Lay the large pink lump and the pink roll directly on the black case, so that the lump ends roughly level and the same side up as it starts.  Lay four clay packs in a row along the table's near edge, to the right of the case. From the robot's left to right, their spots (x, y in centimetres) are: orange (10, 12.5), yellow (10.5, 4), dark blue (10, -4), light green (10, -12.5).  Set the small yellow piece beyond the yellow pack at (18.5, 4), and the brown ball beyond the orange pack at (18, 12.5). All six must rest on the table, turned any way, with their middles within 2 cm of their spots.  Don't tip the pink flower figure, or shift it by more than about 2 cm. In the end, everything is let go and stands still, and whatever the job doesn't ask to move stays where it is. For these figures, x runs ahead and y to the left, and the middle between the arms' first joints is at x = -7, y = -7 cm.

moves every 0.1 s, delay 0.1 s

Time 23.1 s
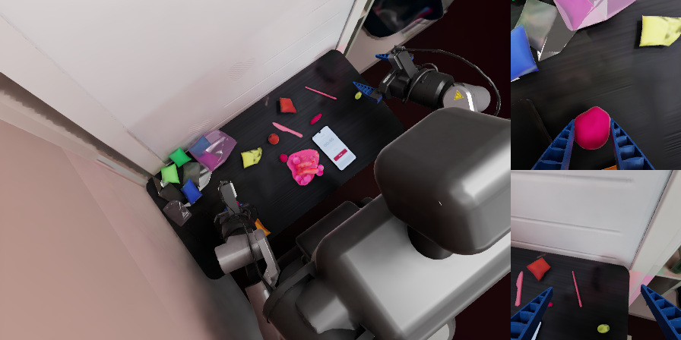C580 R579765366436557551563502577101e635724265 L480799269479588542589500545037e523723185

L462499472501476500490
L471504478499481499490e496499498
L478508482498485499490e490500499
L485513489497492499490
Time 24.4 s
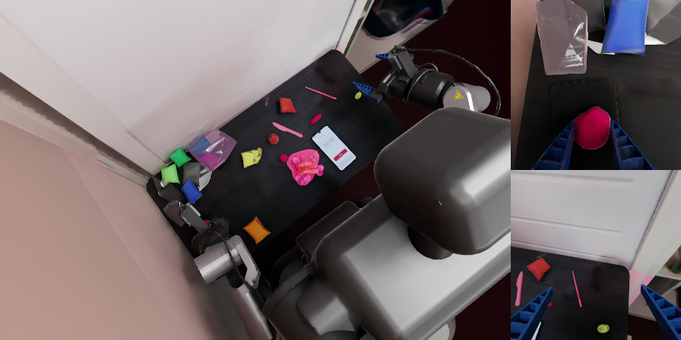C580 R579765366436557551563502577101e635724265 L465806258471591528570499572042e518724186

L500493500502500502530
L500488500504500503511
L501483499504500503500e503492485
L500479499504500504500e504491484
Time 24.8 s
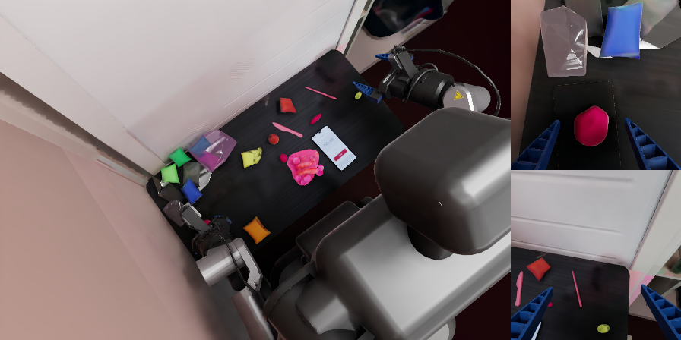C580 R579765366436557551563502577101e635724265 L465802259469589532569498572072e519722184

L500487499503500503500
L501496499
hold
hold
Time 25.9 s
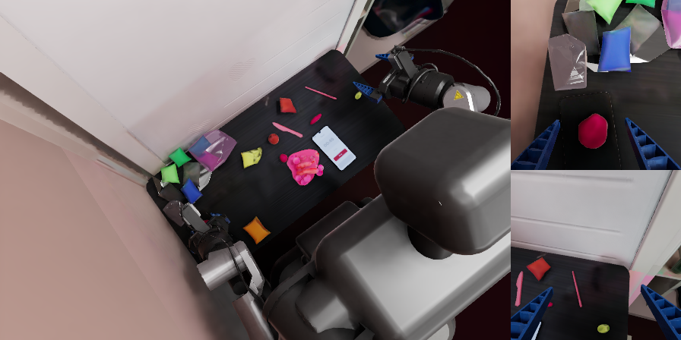C580 R579765366436557551563502577101e635724265 L461797262465586538575501566072e520723184

L478490525502509507500e498510518
L477489527502511508500e497510521
L476488528503511509500e498510523
L477487529503511509500e498509524
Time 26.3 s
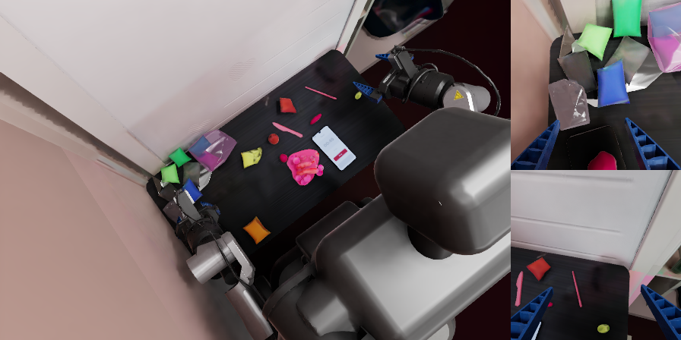C580 R579765366436557551563502577101e635724265 L452793273462580546584510553072e519726192

L478486529503511509500e498509525
L478486529503511510500e498508526
L480487527503510509500e498507525
L483487526503509509500e498506524
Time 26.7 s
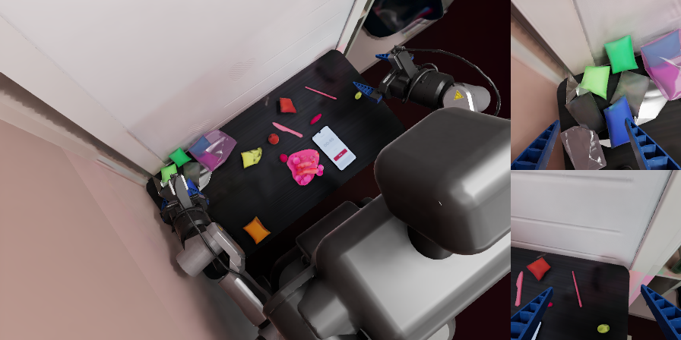C580 R579765366436557551563502577101e635724265 L443788284460573555590521538072e519729201

L485487524502508508500e499504522
L489489521502507507500e499503519
L491491517502505506500e499502515
L494495512501503504500e500501512
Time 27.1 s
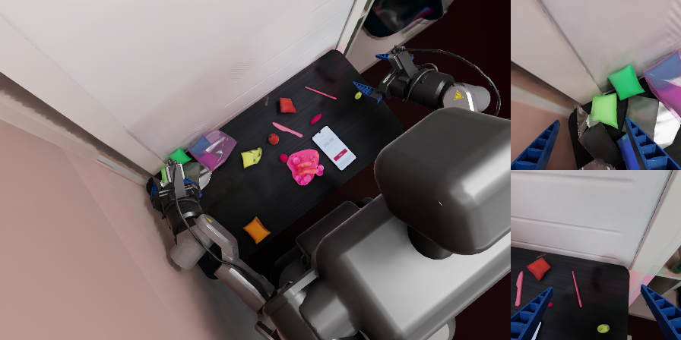C580 R579765366436557551563502577101e635724265 L438783292458567561591530529072e518731209

L496496508501502502500e499501508
L498498504e499500504
hold
hold
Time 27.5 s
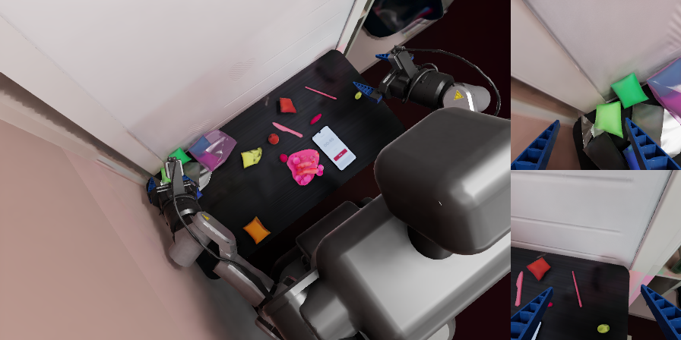C580 R579765366436557551563502577101e635724265 L437782294458566563591532528072e518731211

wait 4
L499508502498500498491
L498517504497500496491
L496528507495499494495
L494535508493499493500e468496508
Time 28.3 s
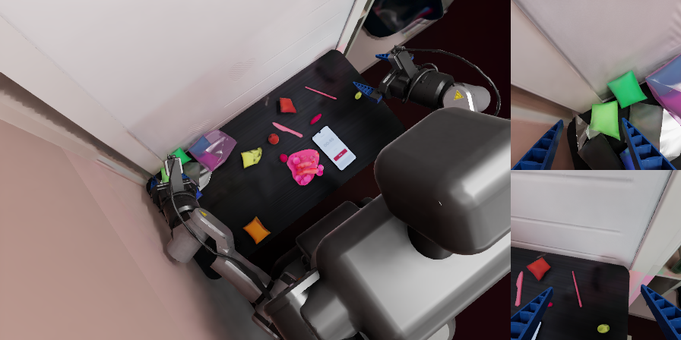C580 R579765366436557551563502577101e635724265 L437789296461570559592528528064e514731214

L494534510493499492500e463493507
L494533508493500493500
L496527508496500496500
L496521506498500498500
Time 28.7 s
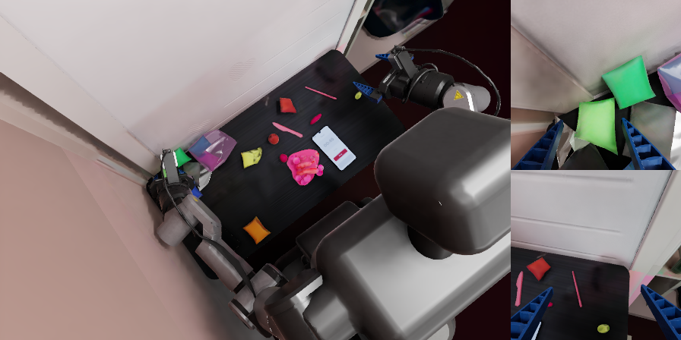C580 R579765366436557551563502577101e635724265 L435803299468578553594521527064e503729219

L498515503e484495501
L498510501e485495496
L499506499
L500502499
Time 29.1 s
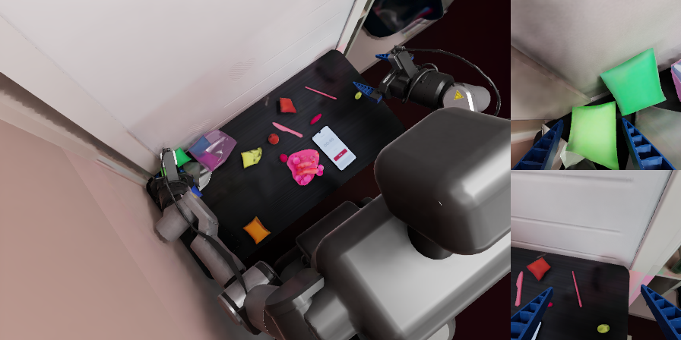C580 R579765366436557551563502577101e635724265 L435808300469579552594520527064e499727220

hold
hold
hold
L499499499500500500460
L499499500500500500460
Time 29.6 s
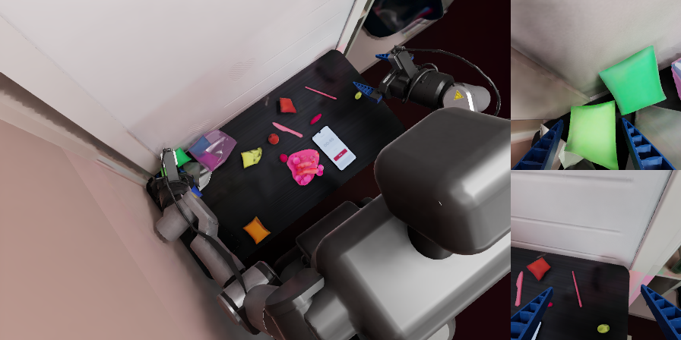C580 R579765366436557551563502577101e635724265 L434808300468579552594520527050e499727220

L500500500500500500460
L500501500500500500461
L500500500500500500461
L500500499500500500461
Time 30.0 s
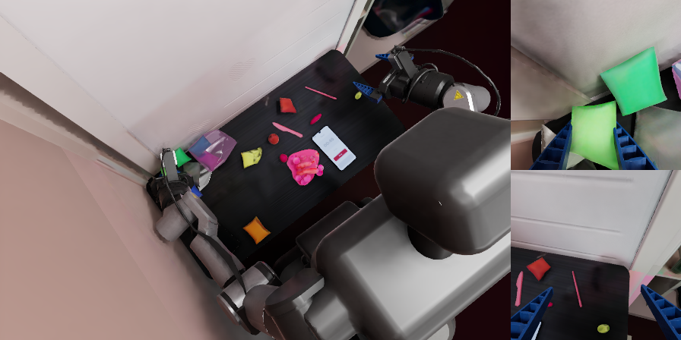C580 R579765366436557551563502577101e635724265 L434807300468579552594520527040e499727220

L500493499
L500486499
L499474499
L500466498500499501490
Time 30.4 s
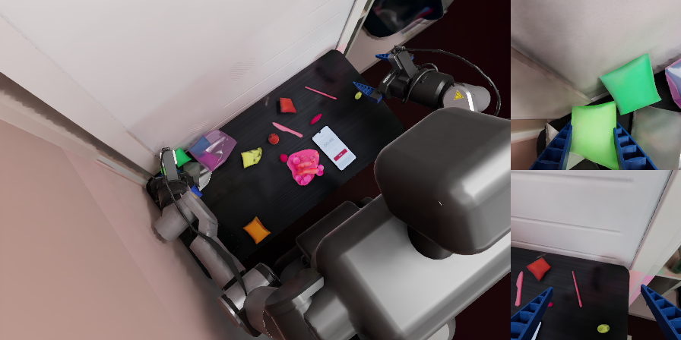C580 R579765366436557551563502577101e635724265 L435802300469580552594519527040e499727217

L519468498500504502490e503500476
L539474498500510501490e505499469
L557487497498515499490
L562493498499515499490
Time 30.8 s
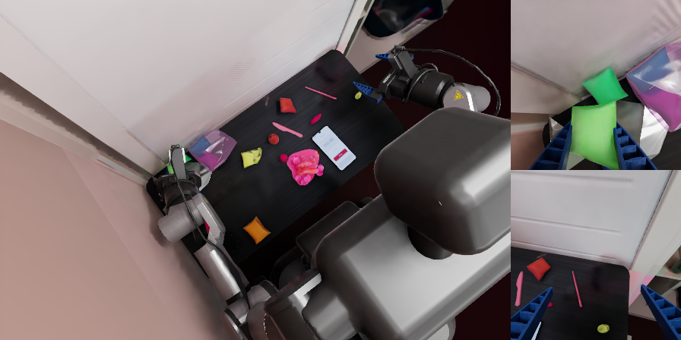C580 R579765366436557551563502577101e635724265 L448791299474580555597521515040e502728208

L566496497499516499490
L568496497499516499490
L567495498499516499490e510497479
L567496498499516499490e506496481
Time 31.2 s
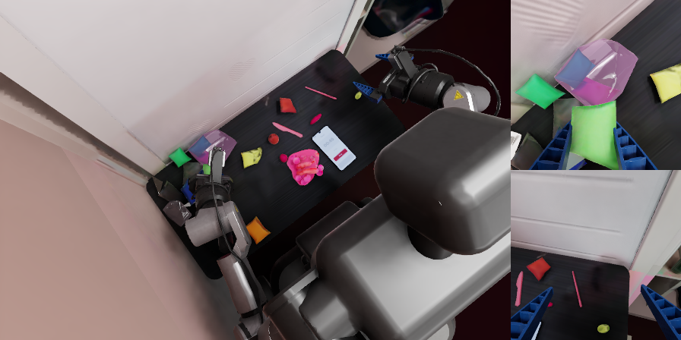C580 R579765366436557551563502577101e635724265 L476789299489581558598519492040e509728200

L566496497499517499490
L567496497499517499490
L566495497499520500490
L567495498500523500490
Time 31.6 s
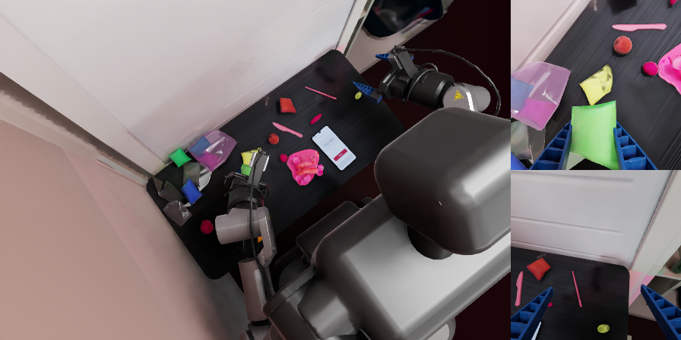C580 R579765366436557551563502577101e635724265 L503787297504582558592519467040e511727195

L566496498500525500490
L566496497500526501490
L566496498501526501490
L566497498501527501490
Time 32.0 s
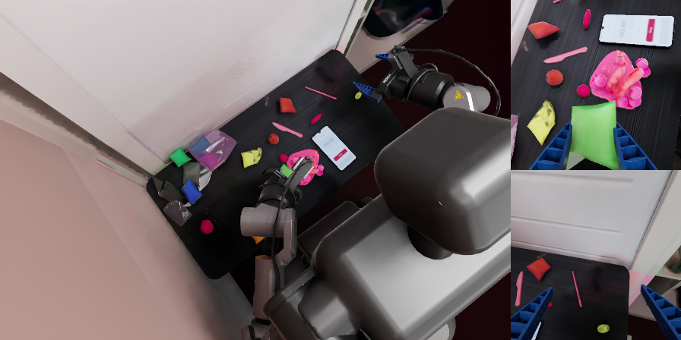C580 R579765366436557551563502577101e635724265 L531786296524582552574520435040e510727196

L556502497500529501490
L547507496500531500490
L527509496500531500490
L514508497500531499490
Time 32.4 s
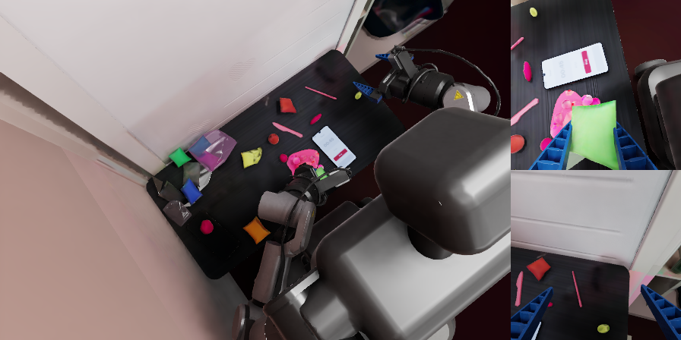C580 R579765366436557551563502577101e635724265 L551788293545581537538520410040e504727206

L507508499500530500490
L506509499500530500490
L506509498500530499490
L506509499500530499490
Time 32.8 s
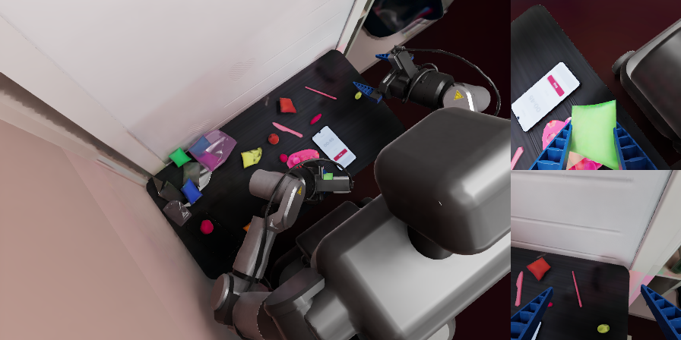C580 R579765366436557551563502577101e635724265 L554792291558581513494519402040e495725222

L506509499500528499490e490488546
L505509499500526499490e493486545
L502510499500524500490
L503508499500521500490
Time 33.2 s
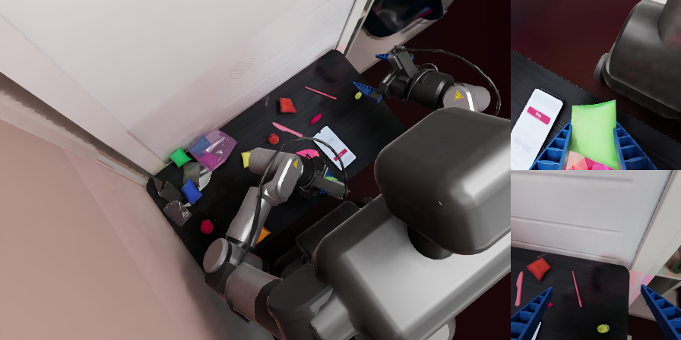C580 R579765366436557551563502577101e635724265 L556796290559580489457520412040e493721238

L503506499500518500490
L503506499500516500490e504487530
L503505500500512500490e501486527
L499505501500510501490
